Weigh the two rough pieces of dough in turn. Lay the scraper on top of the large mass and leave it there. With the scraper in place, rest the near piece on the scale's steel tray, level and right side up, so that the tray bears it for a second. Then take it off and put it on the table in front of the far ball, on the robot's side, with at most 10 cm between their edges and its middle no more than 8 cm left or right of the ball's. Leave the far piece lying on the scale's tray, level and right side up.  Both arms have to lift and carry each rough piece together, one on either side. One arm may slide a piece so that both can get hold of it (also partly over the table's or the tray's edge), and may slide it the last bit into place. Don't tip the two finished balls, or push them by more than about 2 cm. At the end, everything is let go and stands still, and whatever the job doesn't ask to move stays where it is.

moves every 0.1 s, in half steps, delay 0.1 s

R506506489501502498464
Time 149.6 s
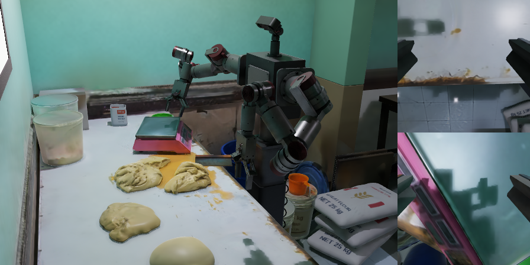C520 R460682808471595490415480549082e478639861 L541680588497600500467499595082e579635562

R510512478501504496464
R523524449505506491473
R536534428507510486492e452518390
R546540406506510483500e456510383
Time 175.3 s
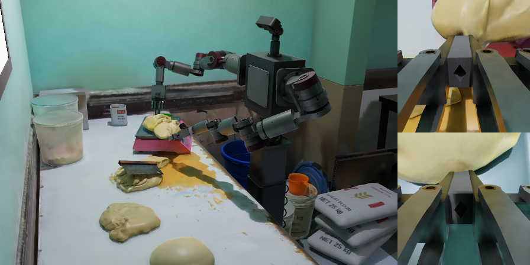C520 R435695828495592460401500513000e497630884 L460698757436547561569501572000e549641648

R501510509 L507512492
R497506514 L506508483
R495504519 L506506479
R496502516 L501504481
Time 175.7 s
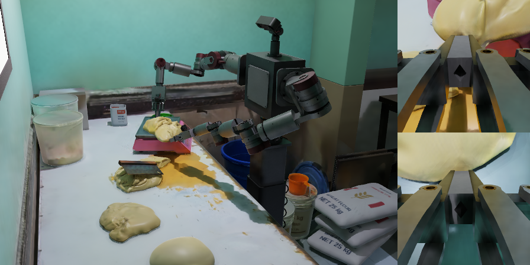C520 R435696830496591458401501512000e498630884 L463698756438546563571500570000e549642645

R498500510 L502502488
R500500504 L502502494
hold
hold
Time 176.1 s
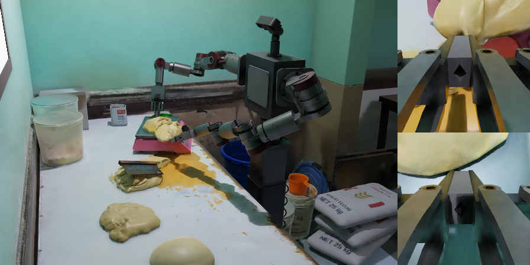C520 R434696831496591458401501513000e498630884 L464699755438546563571500570000e549643643

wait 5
R501504496 L499502504
R503506493 L498506506
R504506489 L495508507
R506506485 L498508512
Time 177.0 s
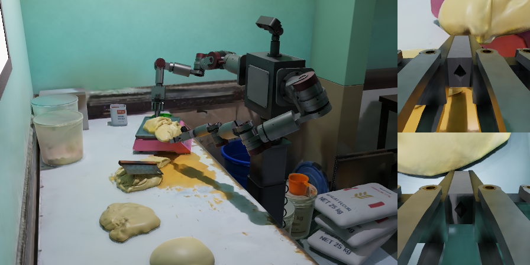C520 R435697830496590458401501512000e498630884 L462700754437546563571501570000e550643644

R506506483 L500506511
R507506486 L501506509
R507502488 L502504505
R507500486
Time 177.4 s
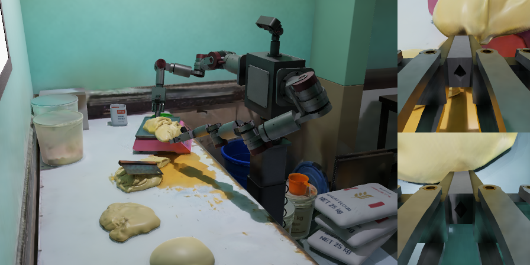C520 R435697828495591458401500513000e498631884 L462701756437546563571501570000e551644647

R505500487
R504500491
R502500494 Le492490499
R502500494 Le493490497
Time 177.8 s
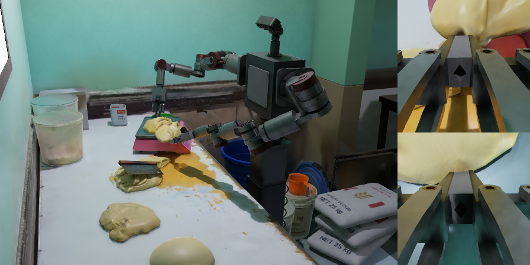C520 R435698827495591459401500513000e498631884 L462701756437546562570499571000e551644647

R501500496
R501500496
R501500496
R501500496
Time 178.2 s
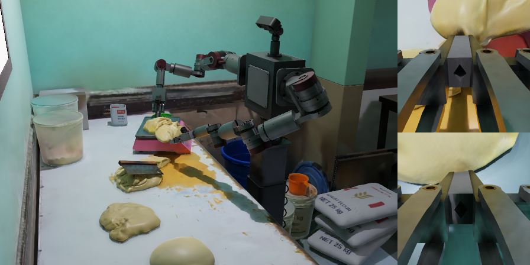C520 R435698827495591459401500513000e498631884 L462701756437546562571501571000e551643647

R504500495
R504500495
R501500496
R501500496
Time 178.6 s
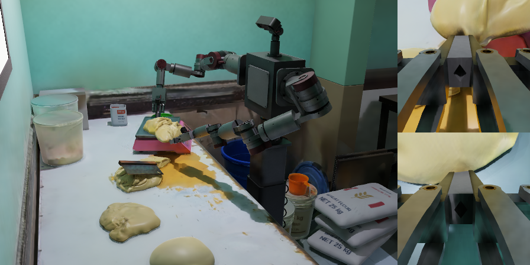C520 R435698827495591459401500513000e498631884 L462701756437546562571500571000e551643647

R501500496
R502498494 L499498502
R502498494 L499496504
R503494493 L499492504
R502492490 L500488506
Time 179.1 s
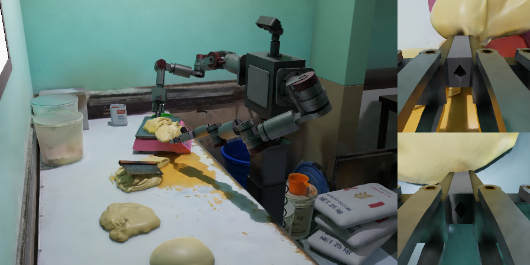C520 R436698827495591459401500513000e498631884 L462701756437547562570501571000e550642647

R501484492 L498482506
R501478492 L498476506
R501468492 L499466504
R501462492 L499460502
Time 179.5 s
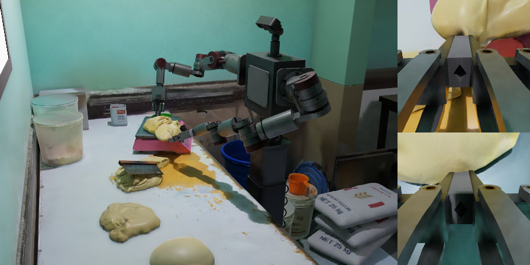C520 R436695827495592460401501513000e497630884 L461698756437547562570501571000e548639646

R501468492 L497466501
R501476492 L499474504
R501486492 L499486502
R501492492 L501492503
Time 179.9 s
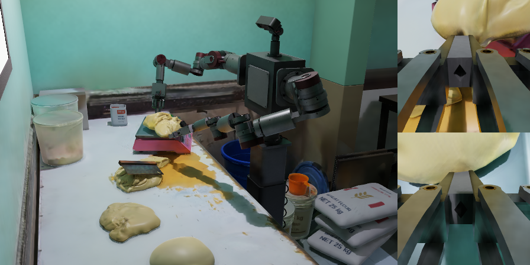C520 R436690827495592460401500513000e496629884 L461693756437547562570501571000e545635645

R502494490 L501496503
R501496492 L500498504
R503496493 L500498504
R503496493 L504496506
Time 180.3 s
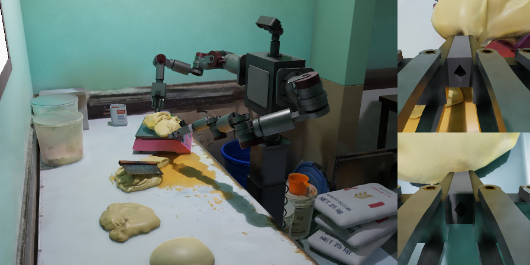C520 R436690827495592460401501513000e496629884 L460693755437547561570501572000e545635644

R503496493 L505496504
R503496493 L503498503
R503496493 L500498504
R503496493 L502498505
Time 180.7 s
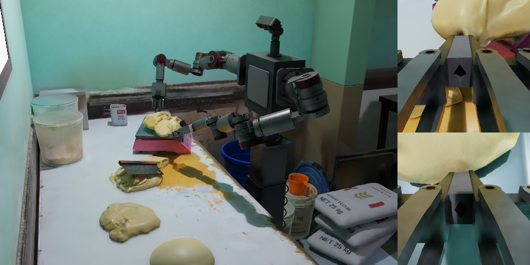C520 R436690827495592460401501513000e496629884 L460693755437547561570501571000e545635644

R501496492 L502496505
R501496492 L503498503
R506496483496498500500 L508496496499500497500
R510498474493498502500 L511496489497500497500
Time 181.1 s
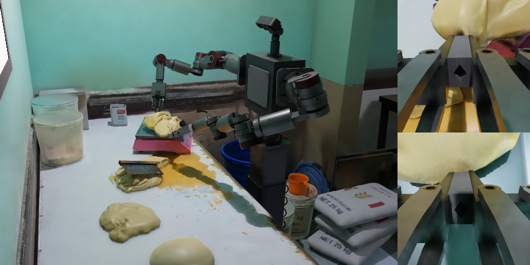C520 R436690827495592460401500513000e497629884 L462693755437548561570500571000e543633643

R519500454487500500500 L513492466492502493500
R528500438483500500500 L517490449488502487500
R534500425480500501500 L516484434484500485500
R538500420480500501500 L517482427484500485500
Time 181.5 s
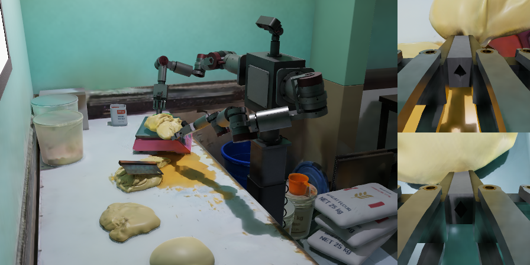C520 R439690816493587452401500514000e500633884 L466693745443559557571500571000e538621636

R540500417483500500500 L520482424484500485500
R541500413487500500500 L519482422486500486500
R540498410492498499500 L519482422487500489500
R537494407 L523484421487500489500
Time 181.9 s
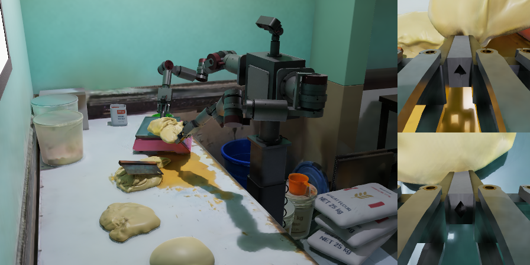C520 R447691800493584446401501515000e502639881 L473692729450571550571500570000e534603628

R533490406 L524486419487500489500e502438454
R533490406497500503500 L523486421489500489500e504444455
R536490405 L525490422492498488500
R537490403 L524488419491498490500
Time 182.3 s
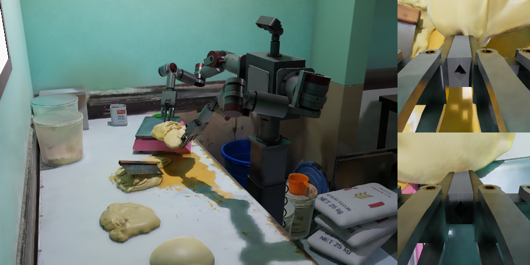C520 R454692783492584447401501516000e497646873 L479692712458580543572501570000e534591619

R535492402496494500500 L524490419494494493500
R535494400496492500500 L526492420497490497500
R537494396496492500500 L528496414499488497500
R537494394495490502500 L529498411500486500500e518538402
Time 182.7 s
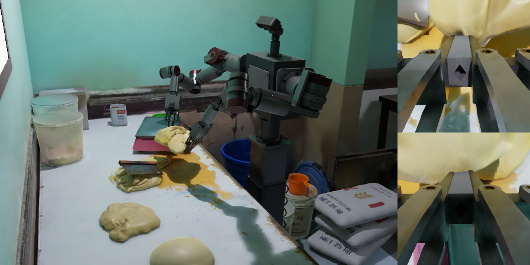C520 R461693765494584447401501513000e490653859 L486692694459584536567501574000e537588606

R538494393495490502500 L529502411502484501500e523552398
R540494393496490500500 L531506411504482500500
R540494393496490500500 L531504411502482501500
R539494397496490500500 L530504413502484501500
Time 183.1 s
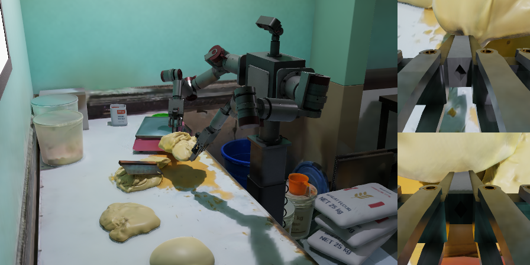C520 R468694746496584446400501508000e485659842 L493693674454584531557501582000e543596588

R539496401494492500500 L529506417502488501500e550542418
R540498406494494500500 L528508421500490500500e555544422
R537502413494496500500 L527510429501494498500
R532502420494496500500 L524512436
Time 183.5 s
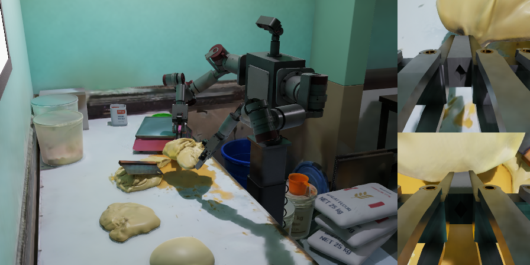C520 R475696730498584445400501504000e485662827 L499695658453584527553502585000e554604573

R531504424494498500500 L523514438501498496500
R533504425492500499500 L529520440503496493500e572550450
R533504425492500499500 L524516441
R532504427494500500500 L524516441501498496500
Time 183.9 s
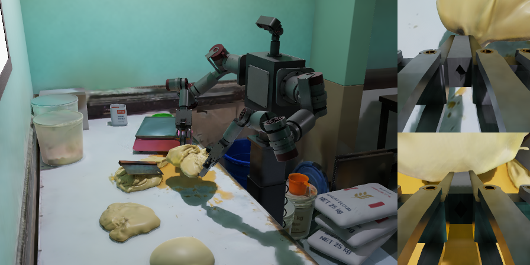C520 R480700716498582443400501504000e487664817 L504698644455585526553502585000e568614562

R534504427494498500500 L526516441
R534506425492498499500 L524514441501498496500
R532504427492500499500 L524516441500498494500
R532504427494500500500 L522512442
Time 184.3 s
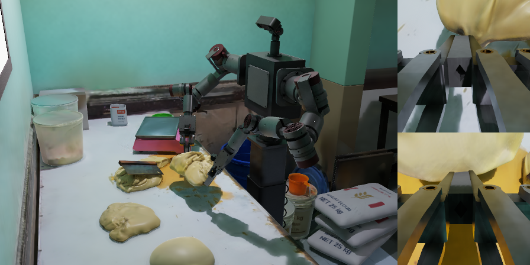C520 R485703703498581441400501505000e491665809 L510702631458587525553501585000e582615555

R534504427494500500500 L520510441501500498500
R534504427494500500500 L520512441
R532504433491498501500 L518510447501500498500e559494486
R530502437491498501500 L517512449e554496488
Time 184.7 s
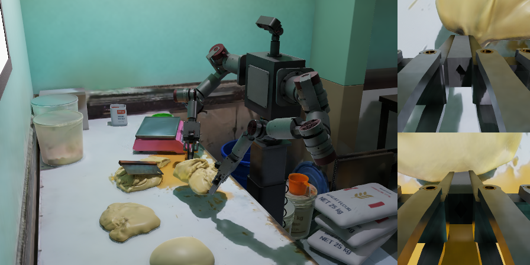C520 R490706690497579439400500505000e495666801 L514704618459588524555503584000e593611551

R528504442492500499500 L520514458503502497500
R525502445490500498500 L517512461503506499500
R524502447490500498500 L510510461504504501500
R525504450492500499500 L510510463504504501500
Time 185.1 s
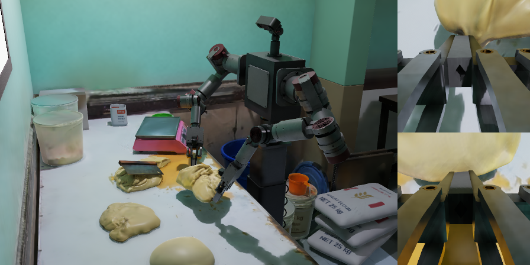C520 R494709681497577436400500505000e499666796 L518707609461588526559502581000e601609550

R525502450489500500500 L512510462503504499500
R525502450489500500500 L510510463503504499500
R525504452492500499500 L510510463504504501500
R525502452492498499500 L510508463504504501500
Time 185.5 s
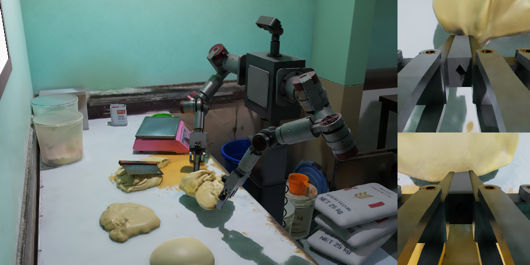C520 R497712672496574433400500506000e503667793 L521710600463588529564502577000e606606549

R523500449489498500500 L510510461503502499500
R523498449489500500500 L510510463502504501500
R517496466494500500500 L505504481
R511490483
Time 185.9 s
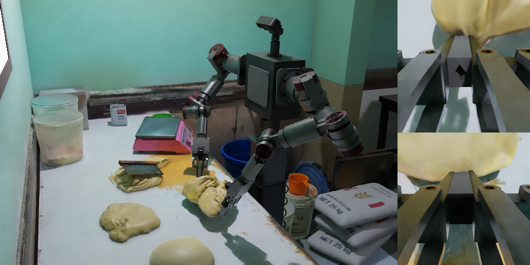C520 R501715665496571430400500506000e506667790 L523713592464588531567501575000e609604549

R505488491 L496498505
R505488491 L497498507
R505488491 L497498507
R505488493 L498498506
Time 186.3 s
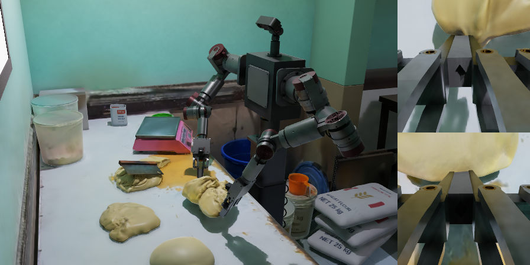C520 R500714664496571430400500506000e507667790 L523713592464588531566501575000e610604549

R505488493 L498496506
R505488491 L497498507
R505490491 L495498507
R505490491 L496496505
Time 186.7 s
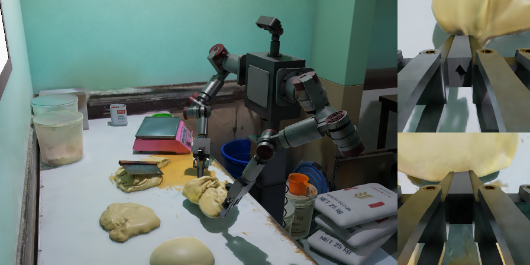C520 R501714665496571430400500506000e507667789 L523713592464588531566501575000e610604549

R505488491 L498496506
R512494474494500500500 L504504489502502501500
R518498458492500499500 L509510471502504501500
R525500450490500498500 L511512464503502499500
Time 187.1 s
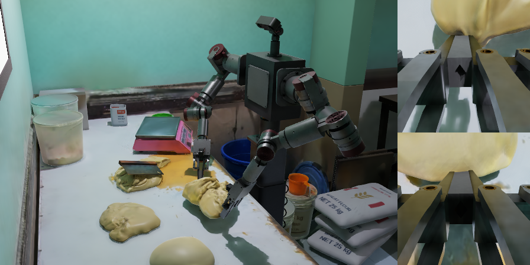C520 R502716661495570429400500506000e508666788 L524714589464588532569502573000e610604549

R523498449490500498500 L511512464503504499500
R523498449489500500500 L513512464503504499500
R525498450489500500500 L513512464503502499500
R525498450492500499500e504484472 L513512464503502499500
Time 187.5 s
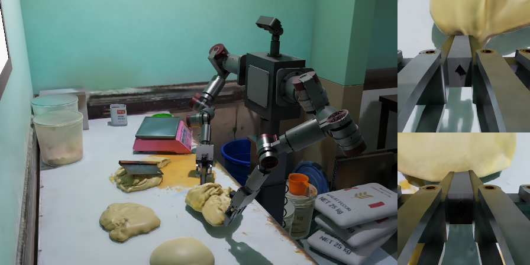C520 R505719653495566425400500507000e511665783 L527717580466588533573502569000e611603549

R525496450492500499500e501482468 L513512466503504499500
R522494446489498502500 L513512464503504497500
R525498450489498500500 L514514469503504497500
R523502455492500499500 L512514474503504499500
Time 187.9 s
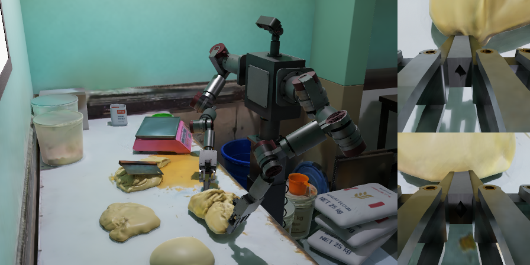C520 R508721644495562422400500507000e514662778 L530719571467588535575502566000e610604549

R521500461492500499500 L510514478
R517502472494500500500 L506518489
R511504483 L504520501503500499500
R507510492 L503520503
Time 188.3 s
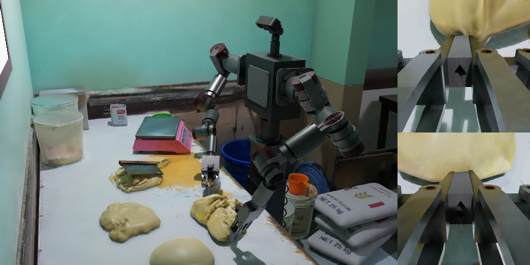C520 R510724639494561421400499507000e517660774 L531723567467588535577503564000e608605549

R505512498 L506518502
R502510505 L508514496
R500510511 L509512488
R496508516 L511508483
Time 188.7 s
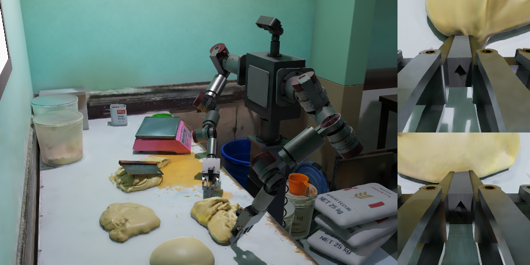C520 R511727640495559420400500507000e517661775 L532726566467587536577502564000e606607549

R495506519 L511506481
R494504517 L508504484
R495504513 L506502489
R498502506 L504502495
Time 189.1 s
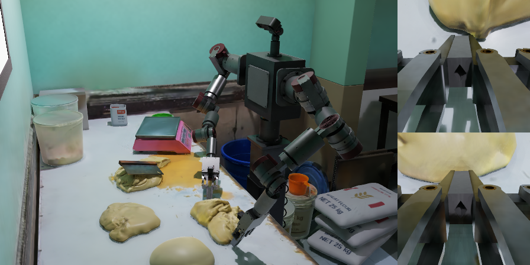C520 R511725642495557418400500506000e516663778 L533726564467587537577501564000e606607549

Re491498501
hold
hold
hold
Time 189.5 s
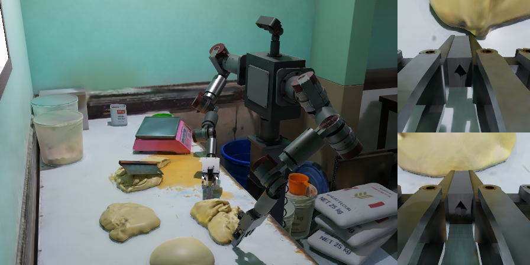C520 R511726643495558419400501507000e515664779 L533726564467587537577501564000e606607549

hold
hold
R499492502 L501490496
R498484506 L500478494
R492466516 L497460503498502499540
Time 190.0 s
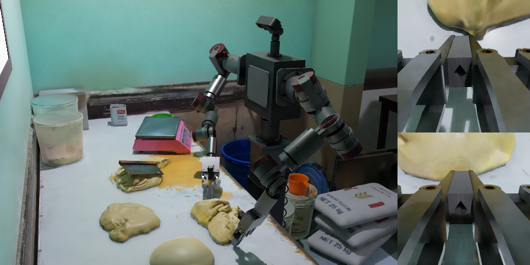C520 R511724643495557418400500506000e514664780 L534725564468587538577500564000e607606549

R484454526503504499500 L494444515497506497540
R465450549506508500500 L482430542491512495540
R451448567508512501500 L472424569488516493529
R433456586511518500500 L462434595482522496515
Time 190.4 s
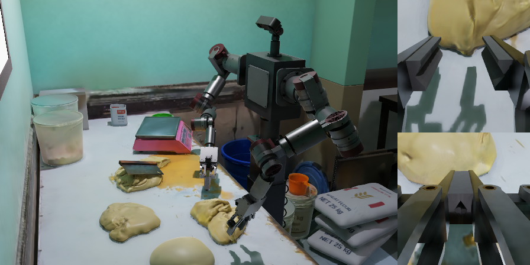C520 R505713651492560421401501511000e511666786 L531711573475590535580498560049e607604549

R426462596513520499500e458506544 L457446614481524493507
R422464601515520499500e451500539 L454464628481528493500
R420460600515520501500 L450476633479530492500
R422460599514522497500 L452492638479530492500
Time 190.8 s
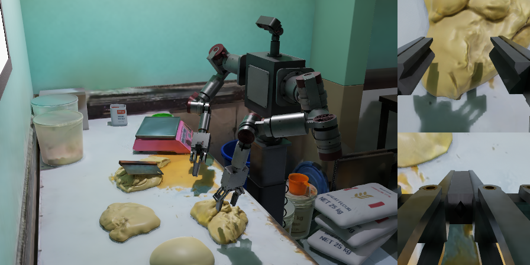C520 R491704672482568429403501526000e504667794 L523704597487596526588499548055e592607553

R422460599512520496500 L451500642479530494500
R422458599512520496500 L454516641479528494500e339528587
R424460600514522497500 L454526639479528494500e345528613
R433462586512518496500 L465536628483526494500
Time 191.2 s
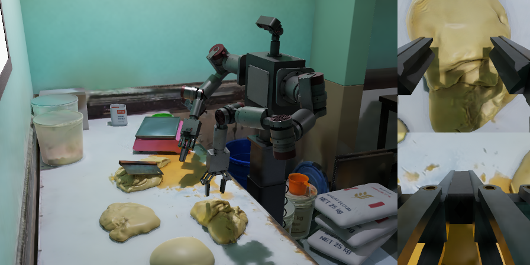C520 R475696693474576440409501541000e497665798 L514707625496599512595500531055e562611567

R440466574508516496500 L469534610484522496500
R457476552505512498500 L480524576488514498500
R472486534505508498500 L487516551492510499500
R487494517 L493508523
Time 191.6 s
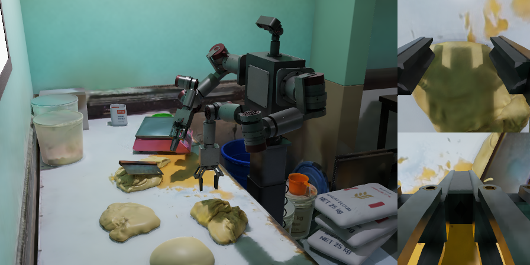C520 R466691704471579446413501548000e491663800 L509712641499600504598500521055e545613585

R497496503 L498502510
hold
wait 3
L499512497500498500500
L497524497500496500500
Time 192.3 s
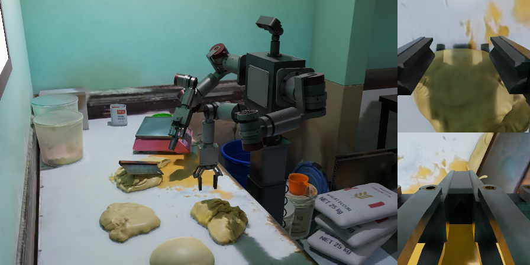C520 R465691705471579447413501549000e490662800 L508713642499600503598501520055e544614588

L499548497501494498500
L498568495501492498500
L504564489
L508550484
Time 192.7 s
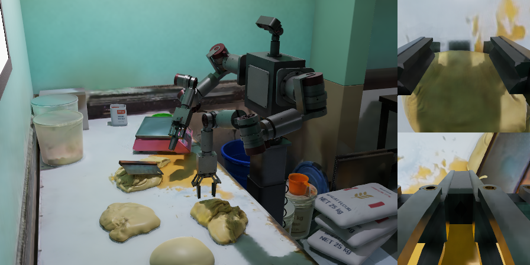C520 R465691705471579447413501549000e490662800 L508724641499600503597500525055e545619588

L509526476
L511510470
L516502457
L520502446
